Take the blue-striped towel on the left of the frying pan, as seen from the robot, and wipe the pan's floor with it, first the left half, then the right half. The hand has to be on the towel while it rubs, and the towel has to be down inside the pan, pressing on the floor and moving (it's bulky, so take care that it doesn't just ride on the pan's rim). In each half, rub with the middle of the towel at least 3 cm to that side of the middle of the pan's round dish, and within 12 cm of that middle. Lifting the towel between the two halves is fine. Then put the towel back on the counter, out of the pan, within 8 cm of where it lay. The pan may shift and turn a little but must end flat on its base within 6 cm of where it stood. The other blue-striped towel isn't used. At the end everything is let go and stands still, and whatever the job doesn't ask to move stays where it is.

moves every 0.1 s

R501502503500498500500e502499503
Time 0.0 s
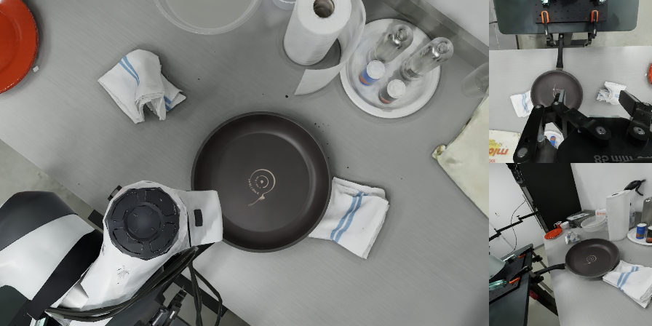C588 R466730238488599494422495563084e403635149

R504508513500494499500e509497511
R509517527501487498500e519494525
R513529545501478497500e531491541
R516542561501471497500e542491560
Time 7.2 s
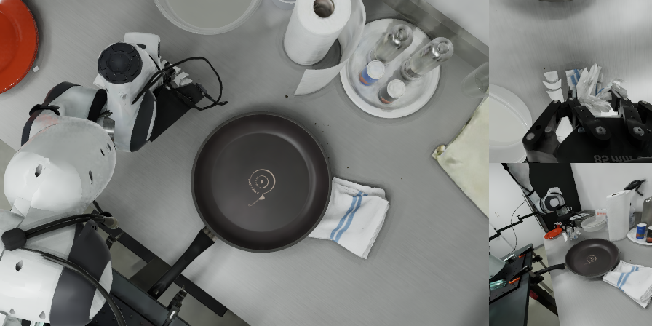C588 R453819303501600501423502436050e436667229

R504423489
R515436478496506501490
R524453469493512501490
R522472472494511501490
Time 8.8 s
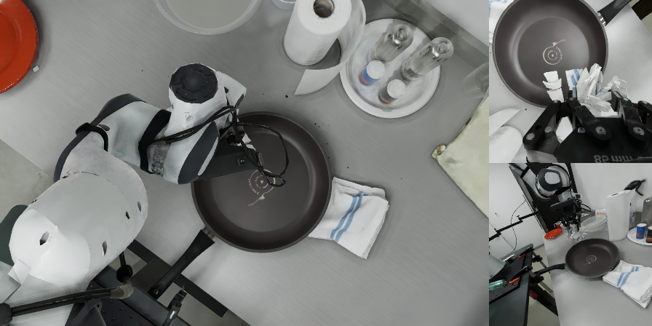C588 R486802269503597477401499483050e439654216

R537491473493516500490
R538492474493517500490
R536494477494516500490
R533501478493516500490
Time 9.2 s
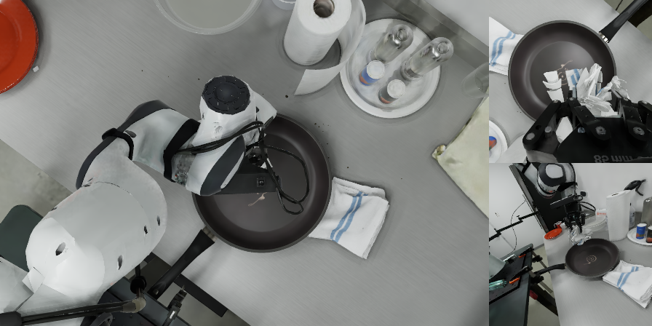C588 R496801260501596471400500499049e442655215

R530509480493516501490
R521523485495512501490
R514535489497507502490
R505544495498504502490
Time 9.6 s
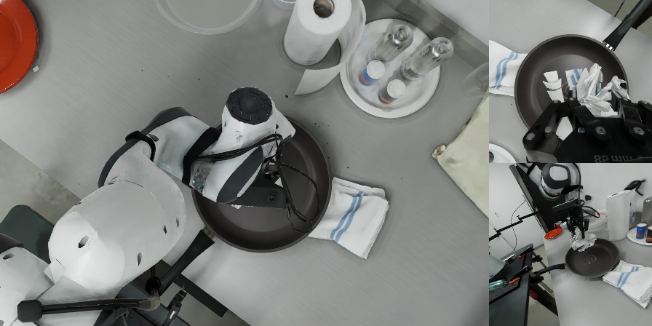C588 R501807253498594466400501510049e445659217

R501548500
R500544504
R499538506
R494524500
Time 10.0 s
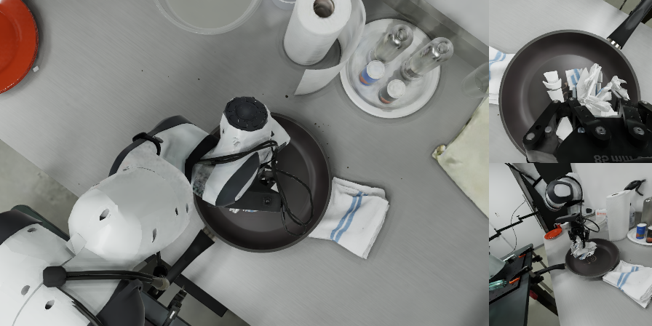C588 R500819250498593464401502510049e448665222

R488513493
R487505494
R485501496
R489499505
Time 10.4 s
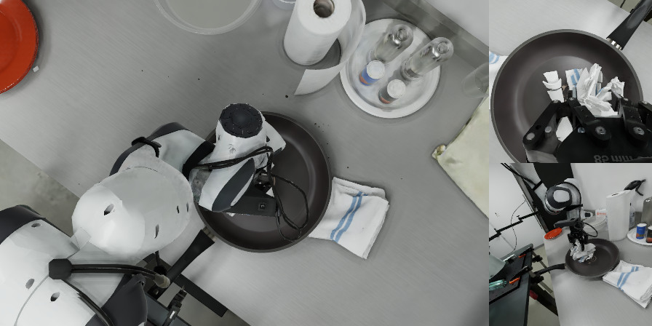C588 R498822248498594465401502511049e448667223

R493499514
R502498524
R510499533
R515500536
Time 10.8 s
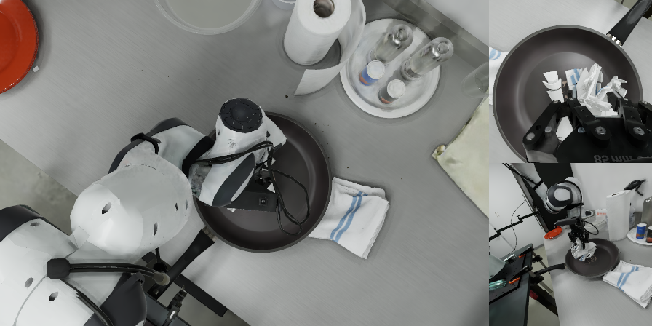C588 R499821252499594466401503511049e448667224

R518502534500500503490
R514504520500501503490
R510504507500501504490
R500504492500501504490
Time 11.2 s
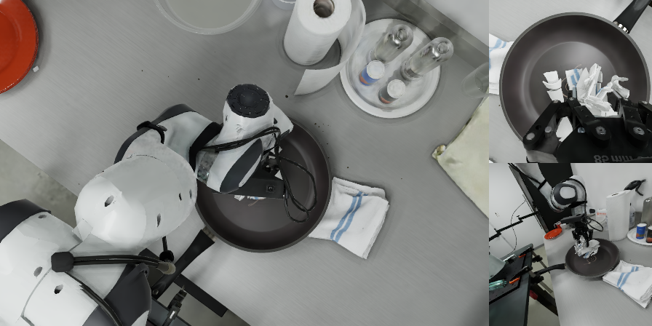C588 R503822257499594466401503511049e449670225

R493502483500501504490
R485501477500500504490
R479500474501500504490
R477498478501500504490
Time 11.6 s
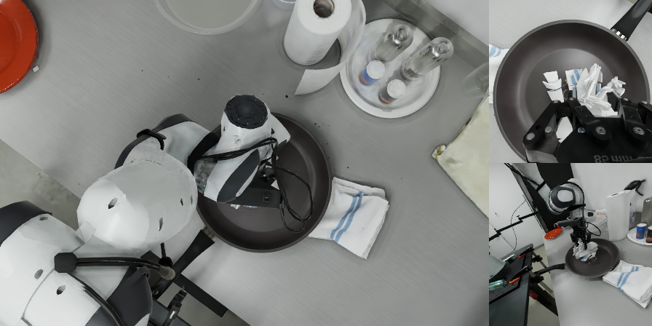C588 R500824252498594465401503512049e449669225

R478497483501499503490
R487496498
R494496510
R504496522
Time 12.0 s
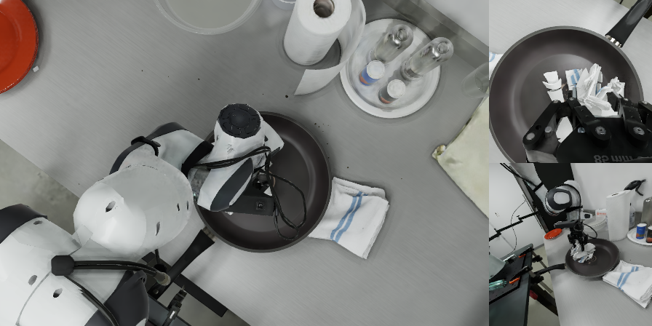C588 R497824249498594466401502512049e448668224

R511496530
R510497529
R513500527
R515503524499500503490
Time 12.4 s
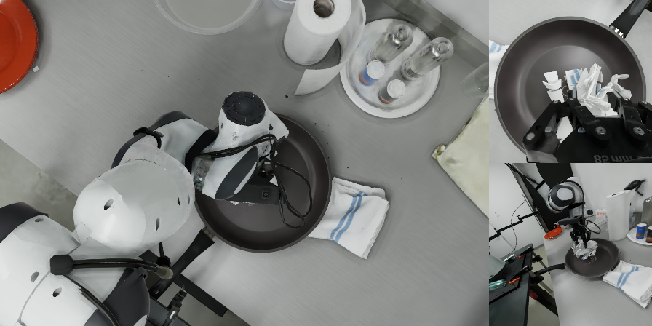C588 R501822255499594466401503511049e448669224

R513504519499500503490
R509504511500501504490
R506503502500501504490
R502502497500501504490
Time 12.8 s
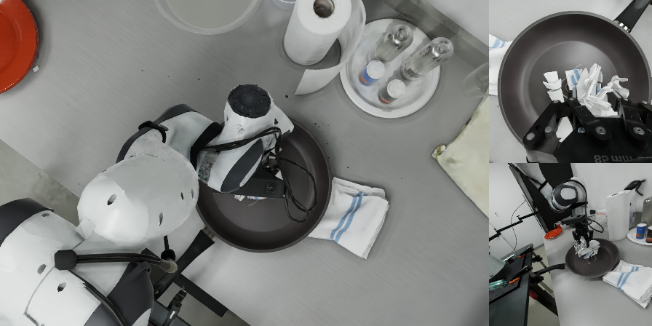C588 R503823257499594465401503511049e449671226

R499501495500500504490
R497501494500500504490
R495501493500500504490
R494500491501500504490
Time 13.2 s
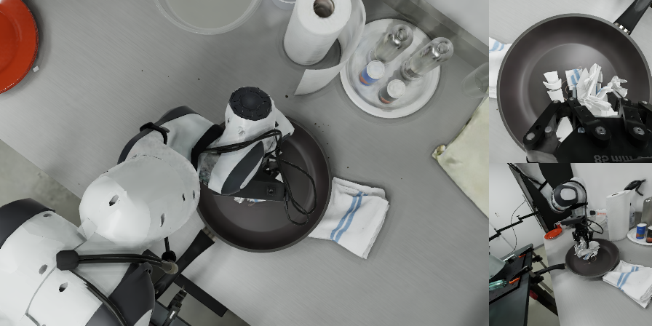C588 R502823255499594465401503512049e449671225

R494500490501500503490
R494499490501499503490
R494497492501499503490
R494496493501499504490
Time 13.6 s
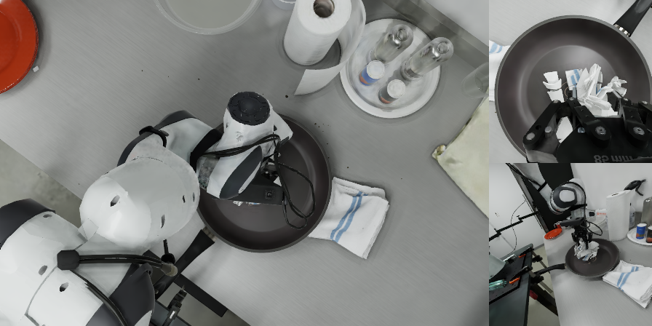C588 R502824254499594465401503512049e449670225

R495496495500499504490
R496496496501499503490
R497496496501499503490
R497496496501499503490
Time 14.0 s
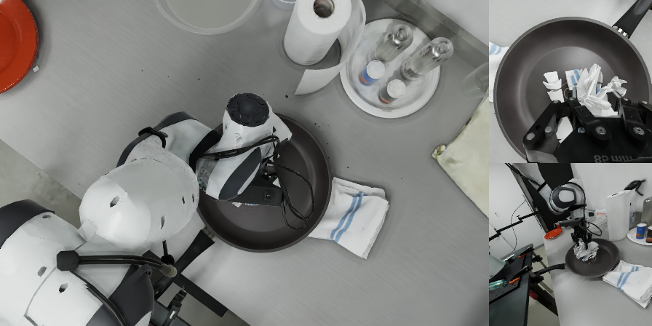C588 R501824253498594465401503511049e449670225

R497496497501499503490
R498497499
R499497501
R499498502
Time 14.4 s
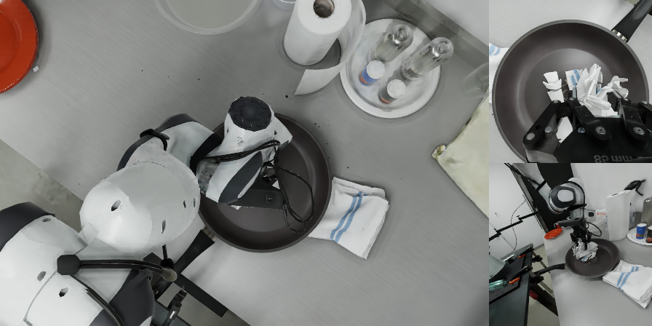C588 R501823252497594466401501511049e450669224

R499499502
R499499502
hold
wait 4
R493501491
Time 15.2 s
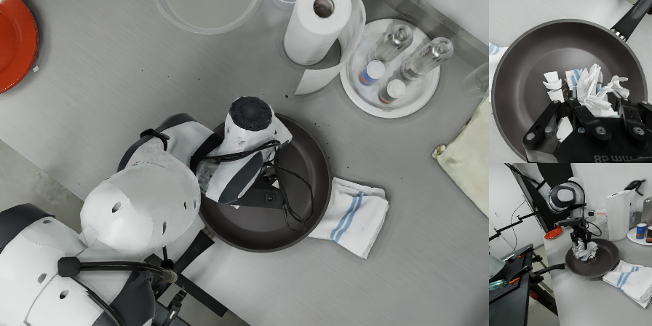C588 R501823252496594466401500511049e450669224

R486503482
R483503483
R483503487
R490503500
